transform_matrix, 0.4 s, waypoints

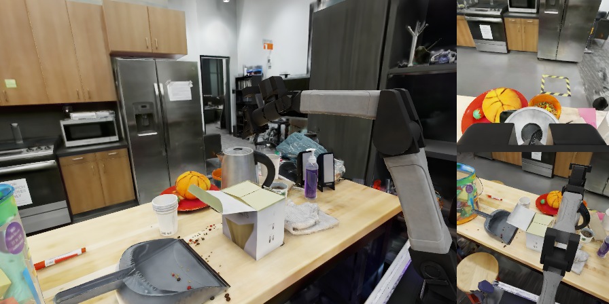R 572 -12 276, 93 -3 -38, -4 -100 0, 6. Camera 5 548 449, 74 -62 -27, -65 -76 -4
matrix: 0.378 -0.035 0.925 0.572 -0.013 -0.999 -0.033 -0.012 0.926 0.000 -0.378 0.276; gripper: 0.006

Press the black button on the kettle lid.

matrix: 0.415 -0.027 0.910 0.578 -0.012 -1.000 -0.024 -0.012 0.910 -0.001 -0.415 0.252; gripper: 0.008
